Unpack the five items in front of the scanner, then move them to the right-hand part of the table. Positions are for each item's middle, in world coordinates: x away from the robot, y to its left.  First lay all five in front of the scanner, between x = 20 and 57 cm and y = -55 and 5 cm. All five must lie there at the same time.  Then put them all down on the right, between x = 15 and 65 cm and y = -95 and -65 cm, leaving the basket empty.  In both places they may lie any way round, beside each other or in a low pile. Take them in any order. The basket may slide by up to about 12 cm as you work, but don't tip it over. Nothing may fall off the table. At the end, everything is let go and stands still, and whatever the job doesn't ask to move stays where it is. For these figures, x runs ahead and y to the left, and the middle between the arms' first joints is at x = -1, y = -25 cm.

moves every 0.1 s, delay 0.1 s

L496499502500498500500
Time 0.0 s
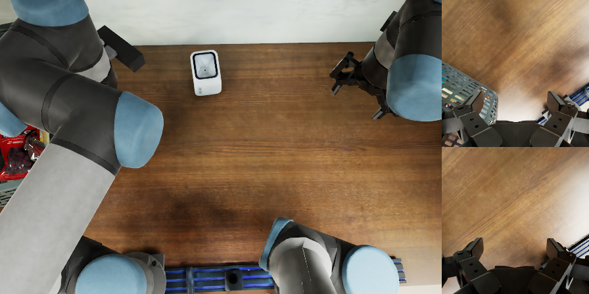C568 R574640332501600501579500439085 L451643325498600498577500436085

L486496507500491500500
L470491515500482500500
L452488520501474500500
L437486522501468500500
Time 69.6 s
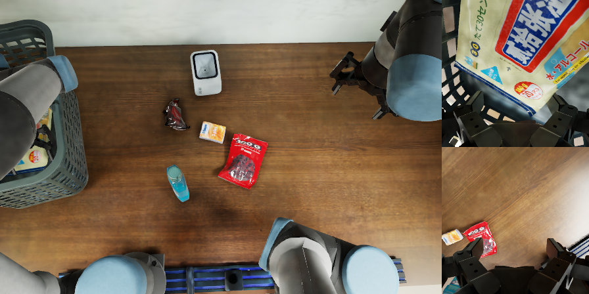C568 R574640332501600501579500439085 L378708318504583444578532554085

L492486500503507504500
L493488500503506504500
L492488501504508505500
L491488502505511506500
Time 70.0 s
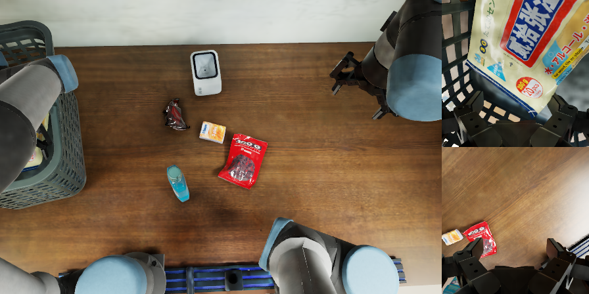C568 R574640332501600501579500439085 L375703318496585447580534549085

L493490502504510506500
L493489501505510506500
L492489501505510506500
L492489501505510505500
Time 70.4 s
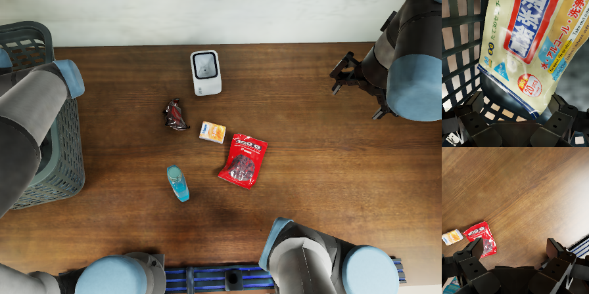C568 R574640332501600501579500439085 L373700319485587452583537542085

L492490502504510506500
L491489502505511507500
L491489501505511507500
L490489501506511507500
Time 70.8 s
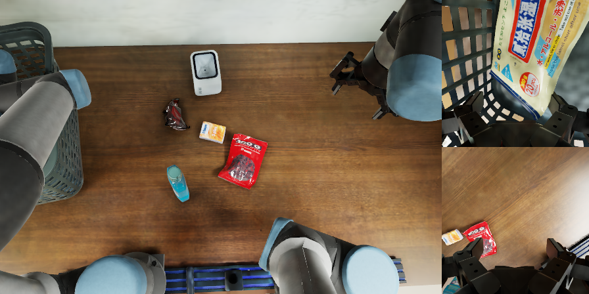C568 R574640332501600501579500439085 L370695320471588462585542532085

L490489502506511507500
L491489502505511507500
L495491502503508503488
L498493501502506501488
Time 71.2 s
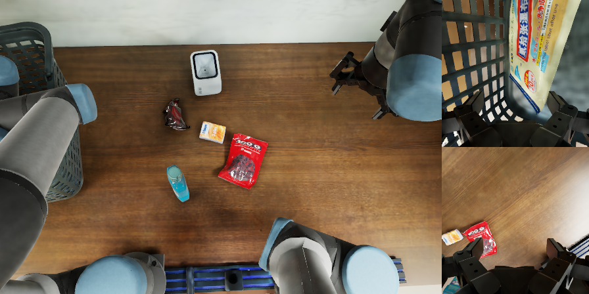C568 R574640332501600501579500439085 L367691320459587472585547523085

L499493501502505499476
L499493500502505500487
L499493500502505500475
L499493500502505500487
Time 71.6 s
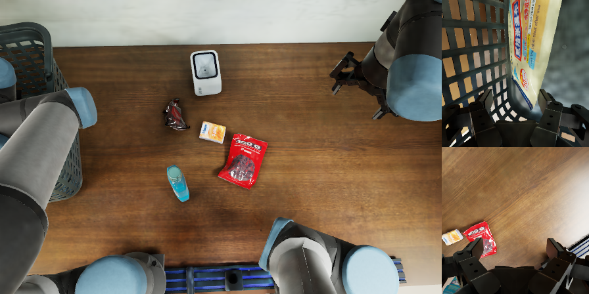C568 R574640332501600501579500439085 L366689321458588477587546519061

L498499499502503500488
L496505499
L495510498
L494511498
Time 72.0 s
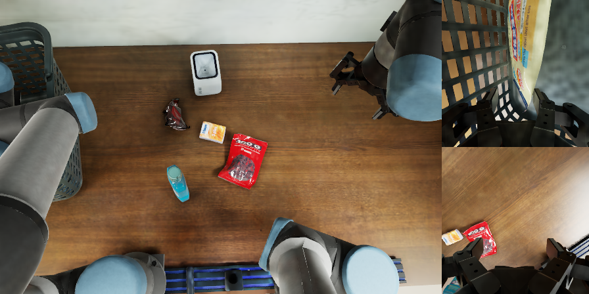C568 R574640332501600501579500439085 L366689321457588481587546517048

L494512497
L494512497
L496508497499500500460
L498504498499500500460
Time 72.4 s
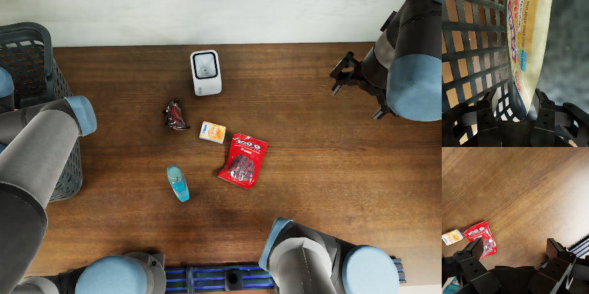C568 R574640332501600501579500439085 L364692320457588481587546517047

L499501499499500500460
L499501499500500500468
L499501499500500500484
L499501499500500500488
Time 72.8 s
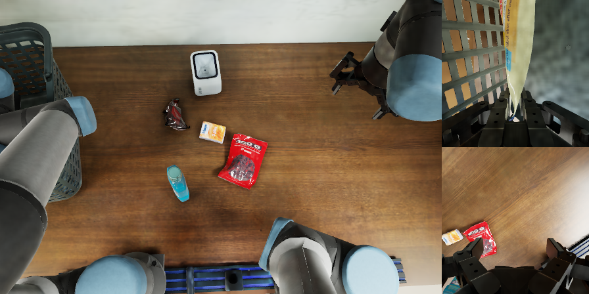C568 R574640332501600501579500439085 L364692320457588481587546516012

L501495500500500500488
L503489501500500500488
L504484501
L504483502
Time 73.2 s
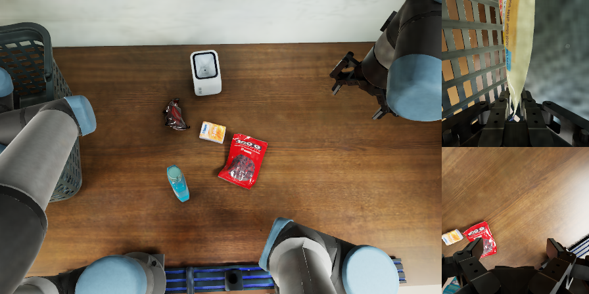C568 R574640332501600501579500439085 L364690320457588480587546516012

L504482503
L505482504
L503488503
L502494502
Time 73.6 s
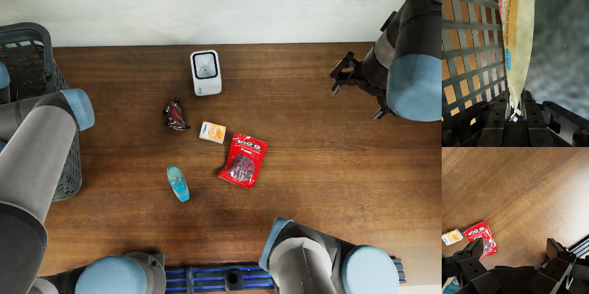C568 R574640332501600501579500439085 L366685320457588480587546516012

L500498502
L501498502
L500498501
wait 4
L502495504501501499490
L506483511503505496490
L512464521506511492490
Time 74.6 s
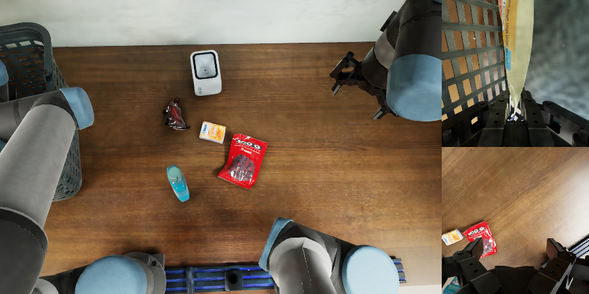C568 R574640332501600501579500439085 L366683321458589482588545516012

L518444528509518490490
L523427531512524489490
L529413528514528489490
L533404523515530490490
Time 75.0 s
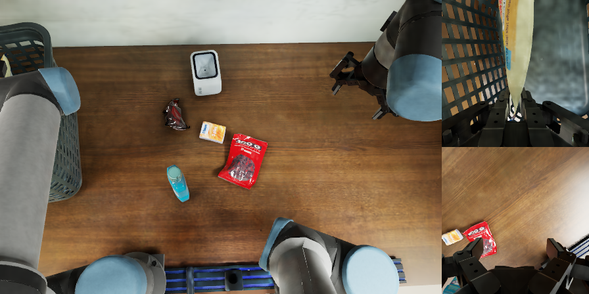C568 R574640332501600501579500439085 L373662331467594502594533499012

L536400514516531493490
L536403506516530496490
L534413498515527498490
L528431494512521499490
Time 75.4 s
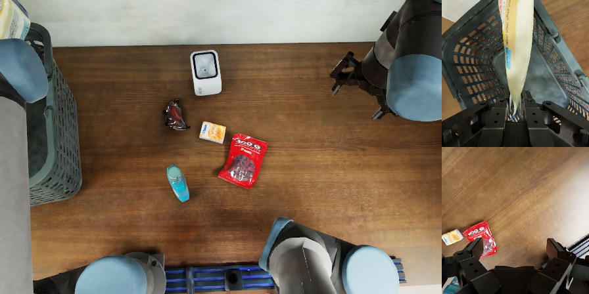C568 R574640332501600501579500439085 L386627336481593531591528469012

L518456494508513500490
L508481496504506500490
L502496499
hold
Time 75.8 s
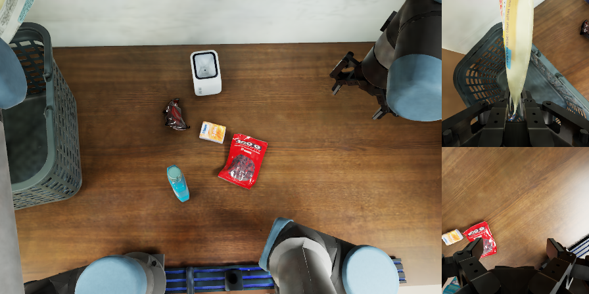C568 R574640332501600501579500439085 L392612335487590542585532458012

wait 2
L501502504500501501490
L507506515500506501490
L516512531501513502490
L527519548502521503490
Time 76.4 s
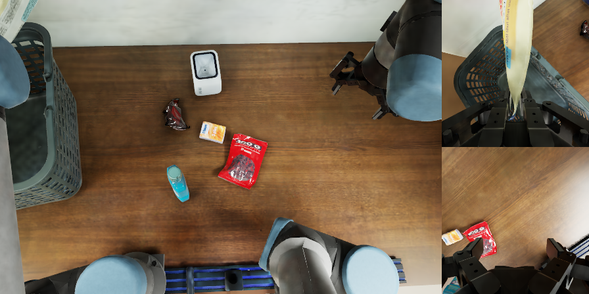C568 R574640332501600501579500439085 L393612338488589543583533455012

L539525561503527505490
L552531570504533506490
L566536574505537507490
L580542574507541508490
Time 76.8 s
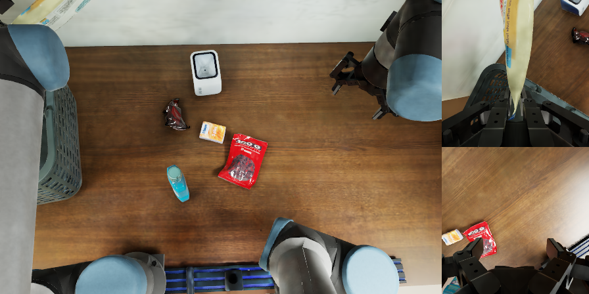C568 R574640332501600501579500439085 L408621360499587550560540431012

L594546570509544509490
L605550562510547509490
L614552551511548509490
L620554538513548509490
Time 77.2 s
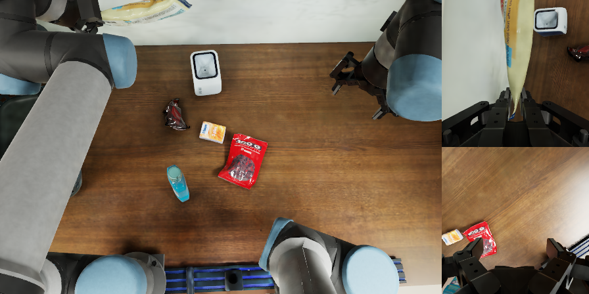C568 R574640332501600501579500439085 L442637385519581555511554416012

L623555523514547509490
L622555509515546508490
L616553495516544507490
L609550484516542506490
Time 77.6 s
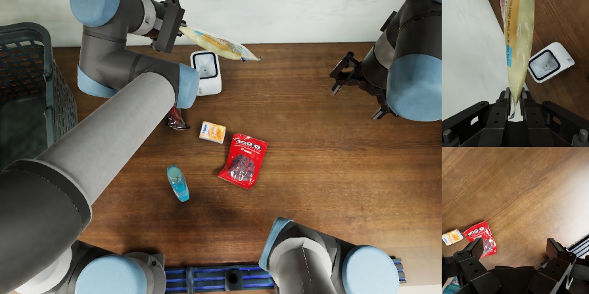C568 R574640332501600501579500439085 L486655393543575551459566437011

L599545475516538505490
L586540470514534504490
L571535468513529502490
L556529470511523502490
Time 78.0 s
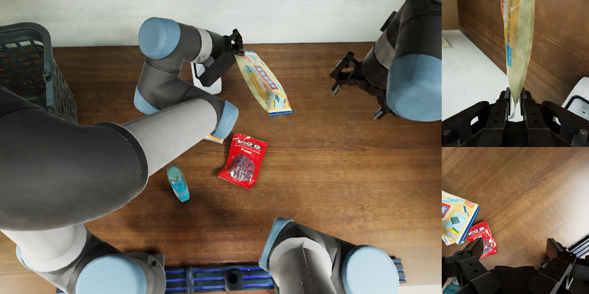C568 R574640332501600501579500439085 L521670385561568541434572478011

L541522475508517501490
L524515484505510501490
L510508492502505501490
L502505497
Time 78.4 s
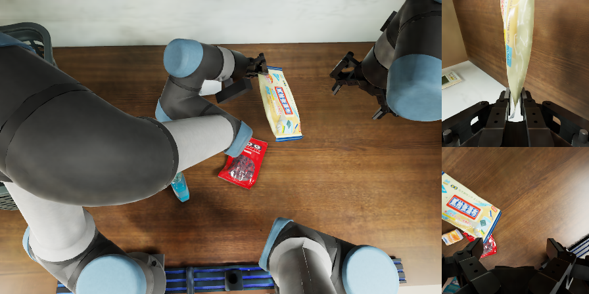C568 R574640332501600501579500439085 L535676377568565535431573499011

L500503499
L500503499
L500502499
L500502499
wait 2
L508509496498502498490
L526529484493508495490
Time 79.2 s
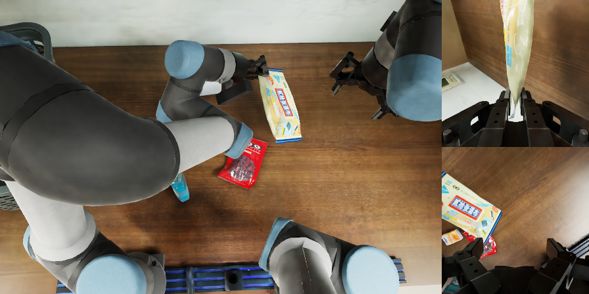C568 R574640332501600501579500439085 L535677376568565534431572499011

L545552467488514492490
L553566453485518490490
L547563449485517490490
L531544461489512493490
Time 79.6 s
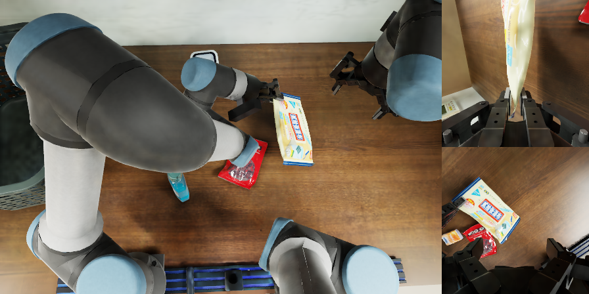C568 R574640332501600501579500439085 L550695364578562513438578500011

L514520480494506496490
L504504495
hold
hold
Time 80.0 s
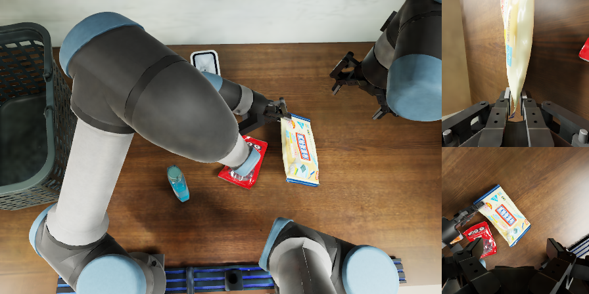C568 R574640332501600501579500439085 L556704357581558502442581498011

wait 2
L500505501
L501511502
L500515501500500500514
L500513501500500500510
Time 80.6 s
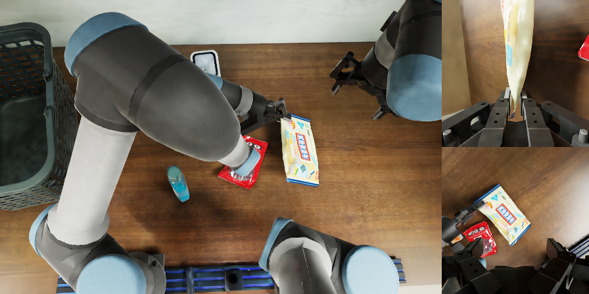C568 R574640332501600501579500439085 L556706357581558502442581498011

L499512500500500500531
L500513500500500500523
L499509500500500500540
L498504500500500500529
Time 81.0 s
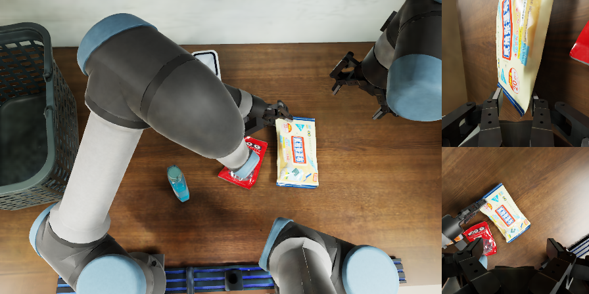C568 R574640332501600501579500439085 L556710357582558502442582498039

L497500500500500500540
L497500500500500500533
L494498500500500500521
L491497500500500501508
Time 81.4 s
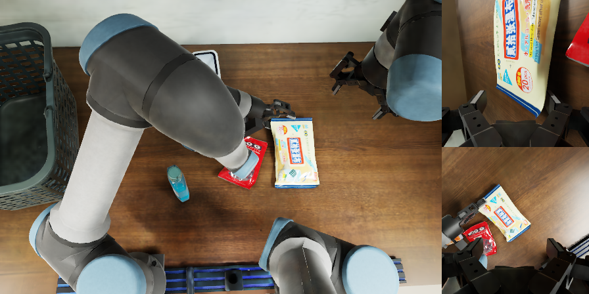C568 R574640332501600501579500439085 L555711357582558502442582498081

L489496499
L490496499
L491497500
L493497500
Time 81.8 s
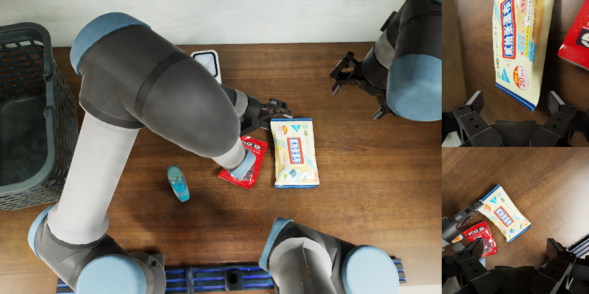C568 R574640332501600501579500439085 L552710357581558502442581498085

L492493500
L490489499
L488486499
L488486499
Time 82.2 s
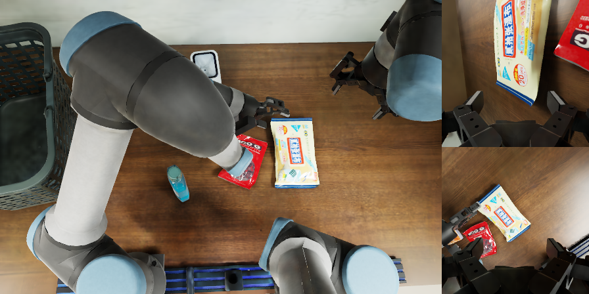C568 R574640332501600501579500439085 L550707357581558502442581498085

L492490500
L496495500
hold
hold
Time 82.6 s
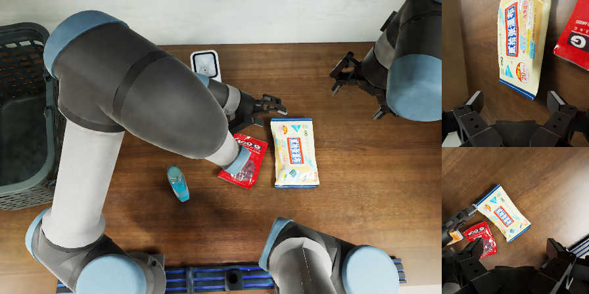C568 R574640332501600501579500439085 L547705357581558502442581498085

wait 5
L494496504500499500500
L479487516499495500500
L456472532498490500500
L430457545497484500500
L407445550496480500500
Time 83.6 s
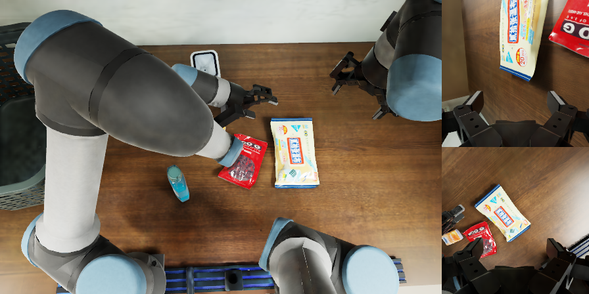C568 R574640332501600501579500439085 L537698364581559507442581492085

L386436546496476500500
L371430536495474499500
L362427520495472498500
L411453507497482499500
